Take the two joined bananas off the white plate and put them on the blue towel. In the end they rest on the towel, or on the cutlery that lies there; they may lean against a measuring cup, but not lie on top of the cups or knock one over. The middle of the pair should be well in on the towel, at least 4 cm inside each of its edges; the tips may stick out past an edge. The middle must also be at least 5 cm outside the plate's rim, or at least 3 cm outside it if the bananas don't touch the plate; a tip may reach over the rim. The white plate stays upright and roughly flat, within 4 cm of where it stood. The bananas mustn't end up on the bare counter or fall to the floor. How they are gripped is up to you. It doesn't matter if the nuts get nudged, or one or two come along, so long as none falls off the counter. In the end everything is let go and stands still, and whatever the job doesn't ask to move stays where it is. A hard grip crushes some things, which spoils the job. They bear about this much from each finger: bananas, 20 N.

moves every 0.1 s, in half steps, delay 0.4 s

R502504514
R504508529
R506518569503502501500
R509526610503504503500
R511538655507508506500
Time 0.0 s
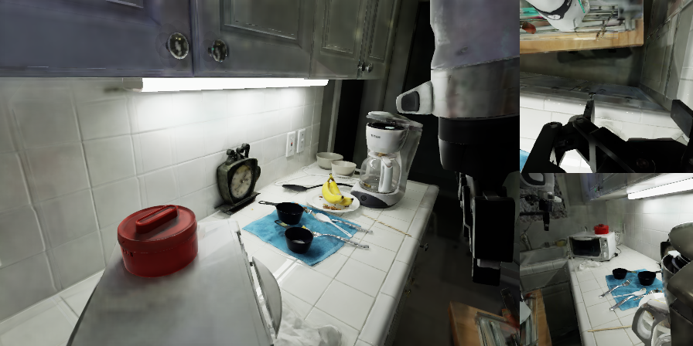C520 R564550317522598495452506413083e668486316

R516546683510512509500
R520552696516518511500
R524552699521522513500
R525552697525526513500
R524550695528530514500
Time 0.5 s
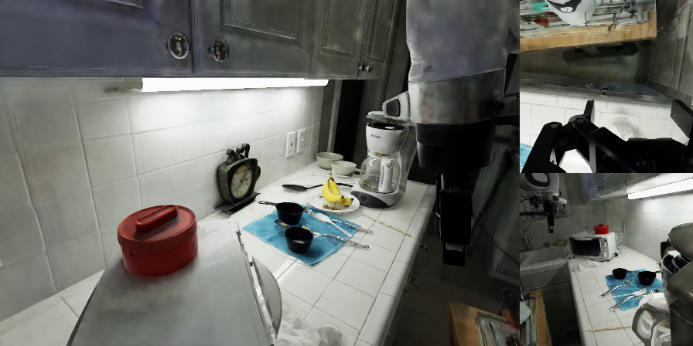C520 R565554333522598496448508415083e668485317

R522550696531532515500
R520550696533536516500
R518552697533540516500
R516554698534542513500
R514556697534542513500
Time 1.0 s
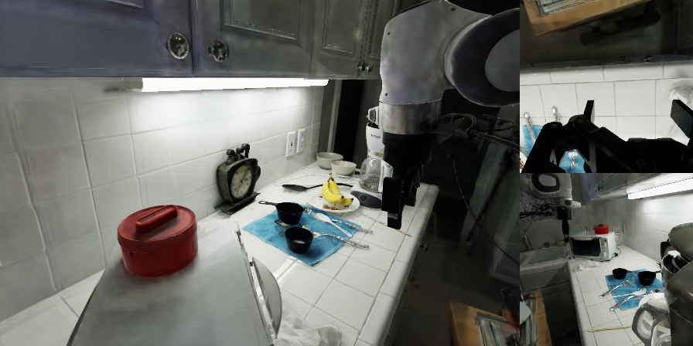C520 R568564370515599506434515426083e666485316

R511558700532542514500
R508558699532542512500
R507558702530540513500
R504556704526536510500
R500556710524534511500
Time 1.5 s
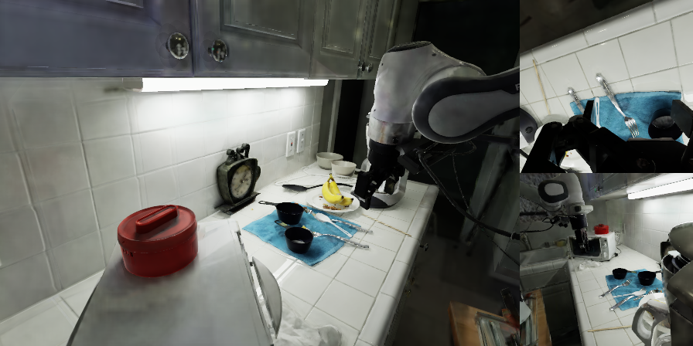C520 R572573407509597524417521449083e657483318

R495556714521528508500
R492558717518524507500
R488560719513518505500
R485562720508512503500
R480558705507506501500
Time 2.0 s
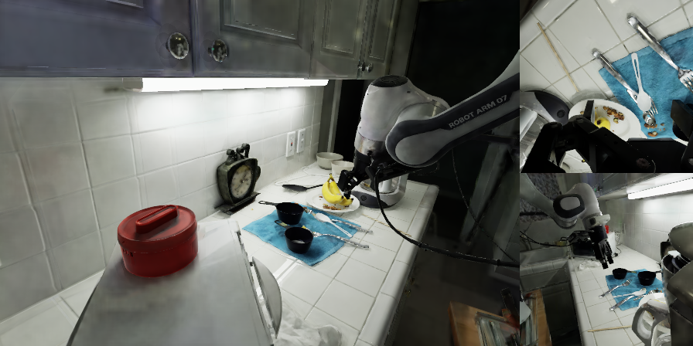C520 R575583441509592539406520473083e642481333

R478554691
R477542647
R479530612
R481514572
R486502543
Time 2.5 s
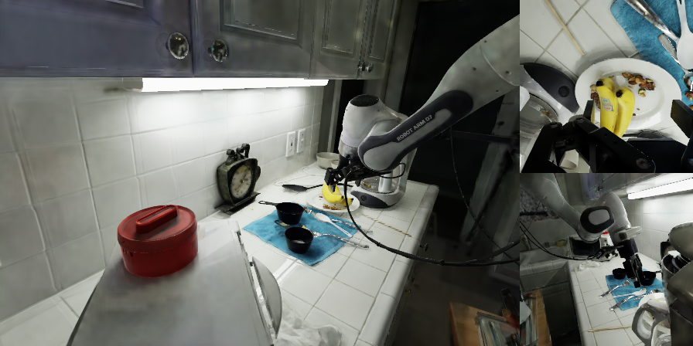C520 R575594476510589544403519484083e628487357

R491496526
R496494515
R498494512
R500496511
R501498508
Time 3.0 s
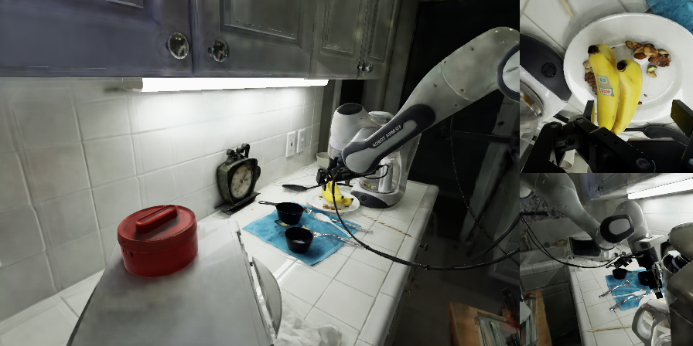C520 R572600492511589545403519485083e621494370

R503500507
R502502504
hold
hold
hold
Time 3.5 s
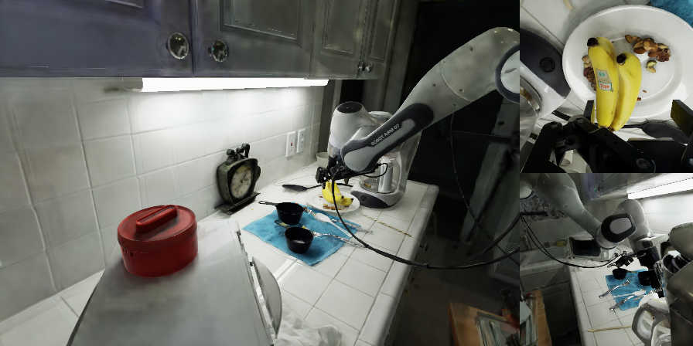C520 R572599493510589545403519484083e621495371

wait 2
R502506504
R504512509
R511534521500498500500
R517554534500494500500
R517570543
R517580549
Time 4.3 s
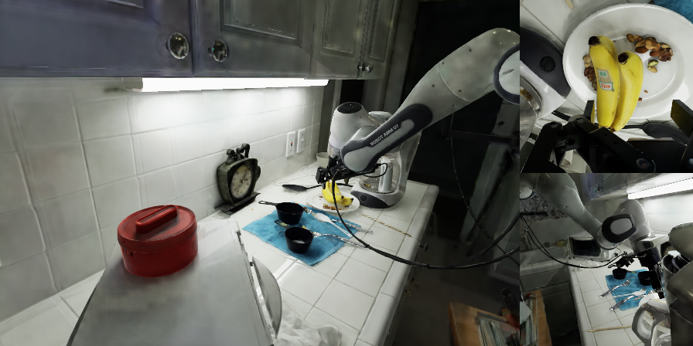C520 R572599493510589545403519483083e620495372

R510570544
R503556536
R497538528
R496526521
R496512515
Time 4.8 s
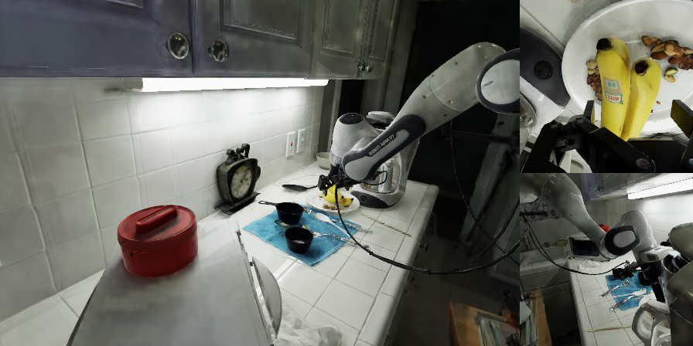C520 R576609498509589544404519481083e619499377

R498506510
R499500507
R500500504
hold
hold
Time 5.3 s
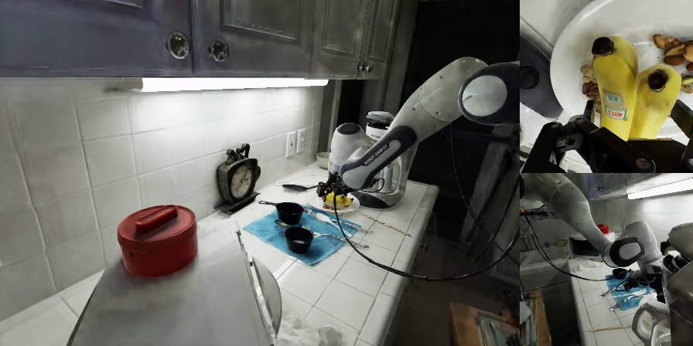C520 R576616502509589544404519481083e617504382

hold
R501500502500498500482
R500500500500500500482
R500500500500500500485
R500500500500500500495
hold
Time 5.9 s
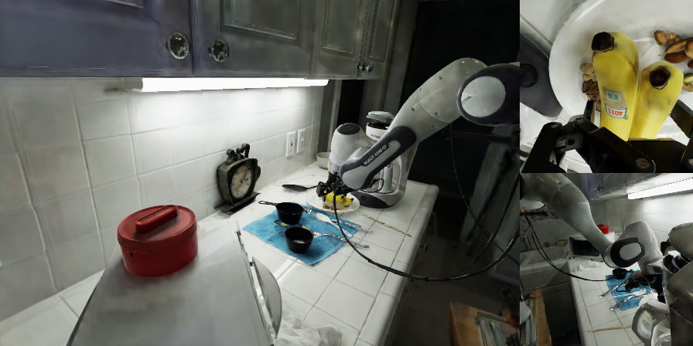C520 R576616503509589545404519481082e617504382

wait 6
R498490496
R498480496
R493454479
R485428461
R471412419497492503500
R462402377495484504500
R456416340494476507500
R458432318492468508500
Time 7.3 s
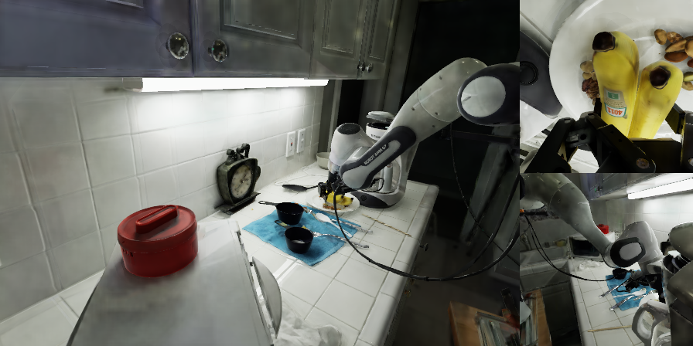C520 R576616503508589545404519480066e618504381

R458458309493464509500
R461476310494462511500
R466496321498470510500
R469508333500478509500
R477514366501486506500
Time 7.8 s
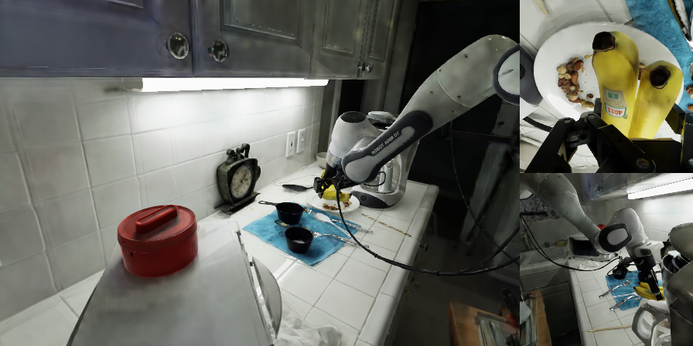C520 R565605486499590544407515468066e621495371

R484518398502494504500
R494510437
R502502464
R506490484503504503500
R506484493505504502500
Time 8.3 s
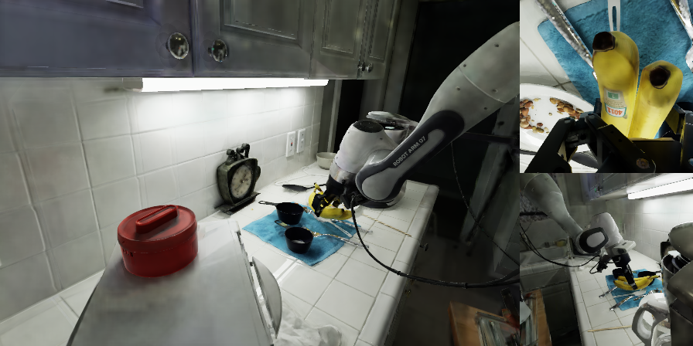C520 R556610457487591539413509451066e625488359

R503480497505504502500
R503478497506504504500
R500478496504504505500
R502480495
R504482494
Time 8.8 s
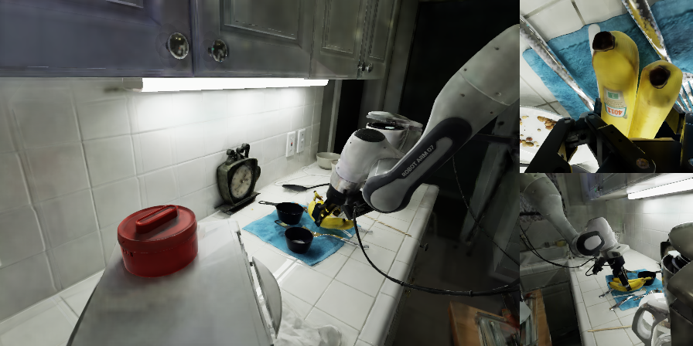C520 R556614452487591539414509450066e625487358

R504484494
R504488494
R503492497
hold
hold
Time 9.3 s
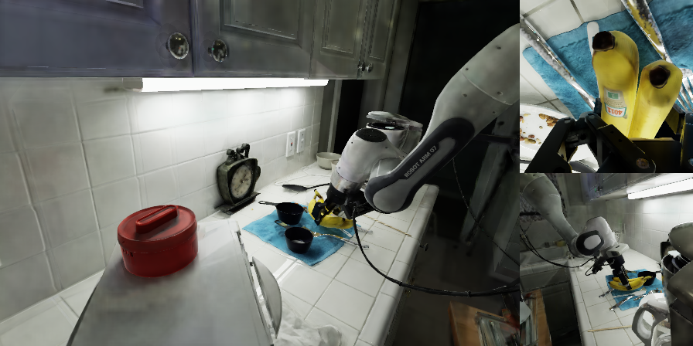C520 R556612452486591540413508452066e625487358

R501504502
R499504503
R499504503
R499504503
R499504503
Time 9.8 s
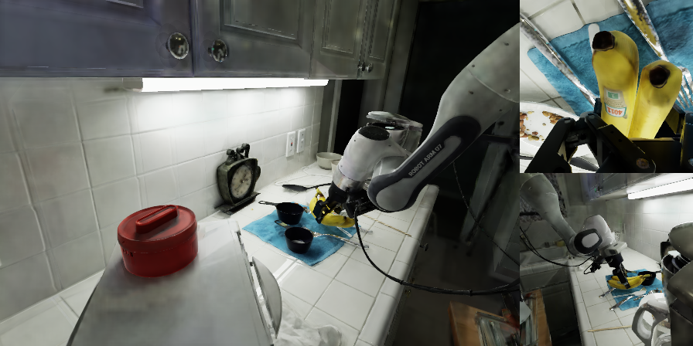C520 R556611451486590541413508452066e626486356

R499504503
R499504503
R499504503
R499504503
R499502503
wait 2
R497500503
R497500503
R497508503
R494518502
R494524502
R494530501
R492524501
R491518500
R489508500
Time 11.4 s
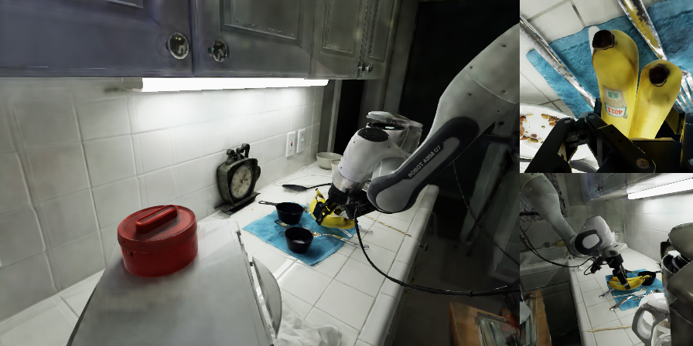C520 R556612451487591540413509452066e626487357

R492502501
R492498501501500502509
R494498501501500502509
R494498501501500502507
R497502497
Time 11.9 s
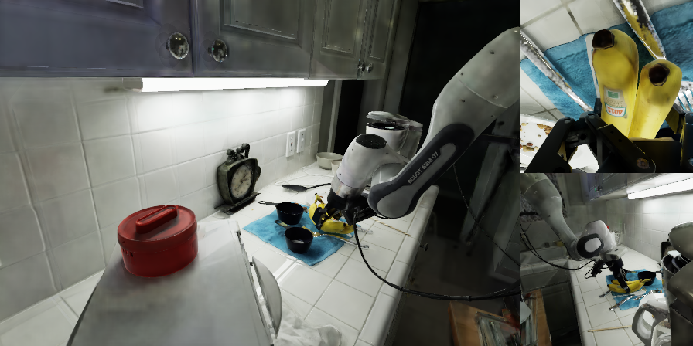C520 R556616451487591540413509452066e624488359

R499506494
R502506495
R502506495
R505506496
R503506497
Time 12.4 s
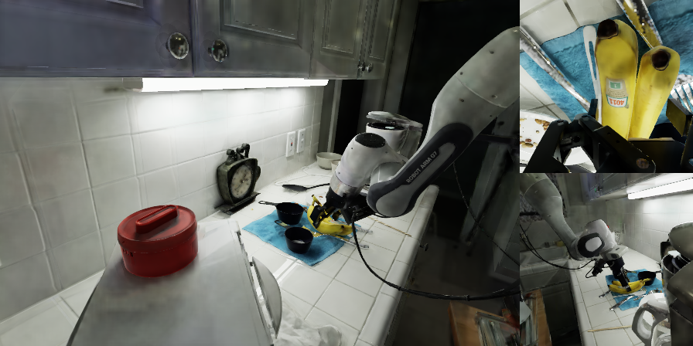C520 R555615452486590541413509451075e624488359

R503504497
R502492495
R503480492
R504452485
R508424479
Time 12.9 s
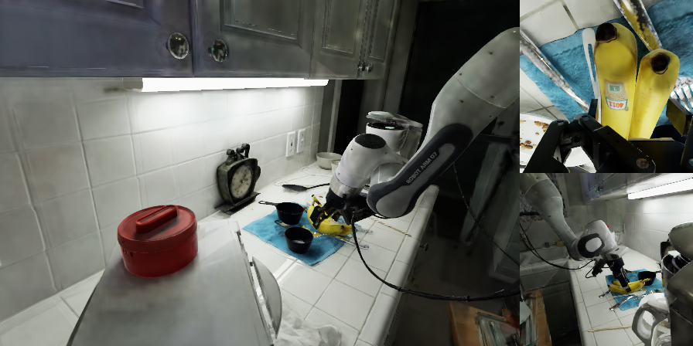C520 R555616451487590541413509452075e624488359

R517394464500500500508
R530376450500498496508
R545380437499498494506
R554392429497498493500
R552420434497498493500
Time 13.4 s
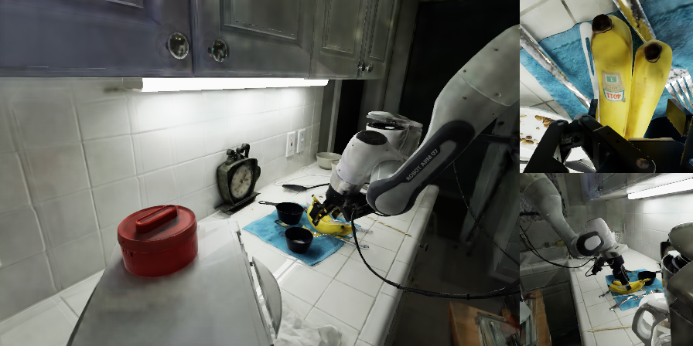C520 R554612451485590541412507452076e625487357

R545446443495498493500
R532470458496498495500
R521486469496496495500
R516494476495496493500
R512498482495496493500
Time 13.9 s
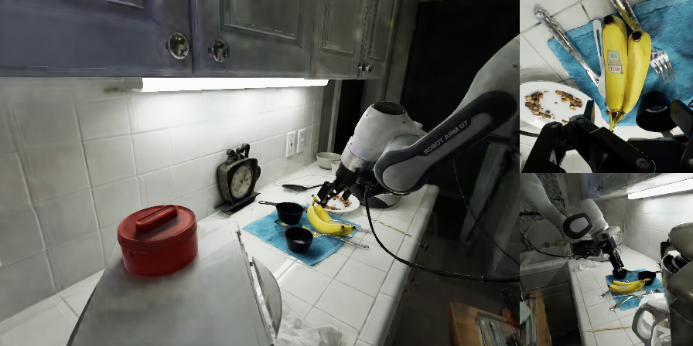C520 R558593445485589543412508453083e635481342

R511496484496498495500
R509494485496498495500
R507494486
R506494489
R506496493
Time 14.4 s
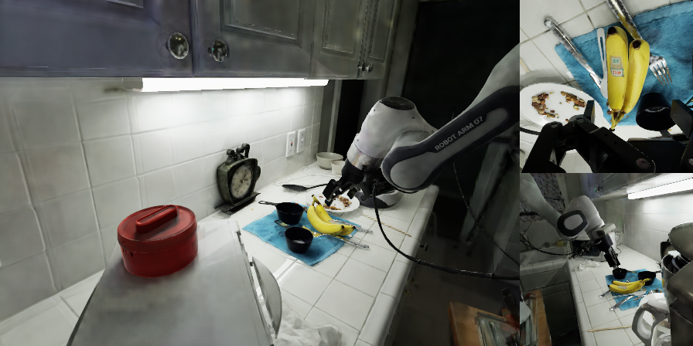C520 R561591442485589543412508453083e638481338

R506498498
R503500503
R502502504
R500502504
R500502504
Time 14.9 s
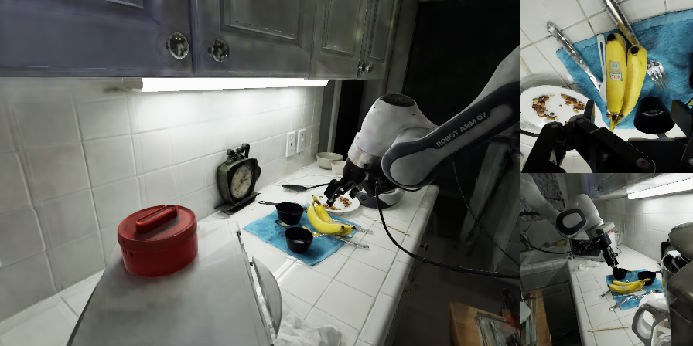C520 R561590440486590541413509452083e639481336

R499502503
R497502503
R497502503
R497502503
R497502503
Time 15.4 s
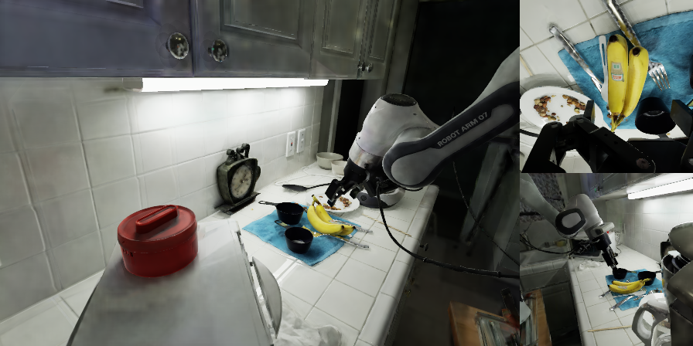C520 R562590440487590541413509452083e639480335

R497502503
R497502503
R497502503
R497502503
R497500503
R497500503
R497498503
R497498503
R497498503
R497498503
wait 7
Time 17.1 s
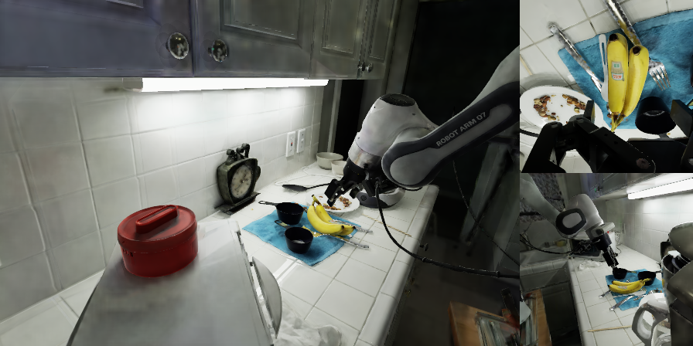C520 R562590440487590541413509452083e639481336

hold
hold
hold
hold
hold
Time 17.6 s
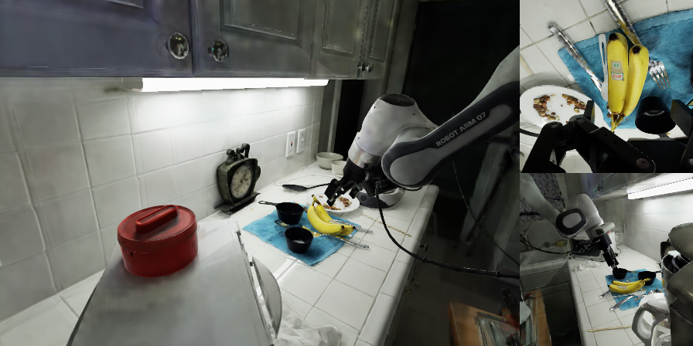C520 R562590440487590541413509452083e639481336

done
